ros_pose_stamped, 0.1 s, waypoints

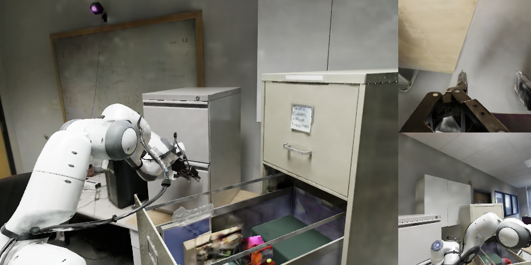R 799 142 272, 61 -30 -73, 19 95 -23, 65. Camera -182 -556 795, 81 54 -23, 55 -84 -3
pose: {position: {x: 0.7987, y: 0.1424, z: 0.2718}, orientation: {x: 0.051, y: 0.929, z: -0.141, w: 0.337}}
gripper: {position: 0.0653}

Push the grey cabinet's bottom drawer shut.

pose: {position: {x: 0.8261, y: 0.1498, z: 0.2791}, orientation: {x: 0.043, y: 0.926, z: -0.127, w: 0.353}}
gripper: {position: 0.0649}
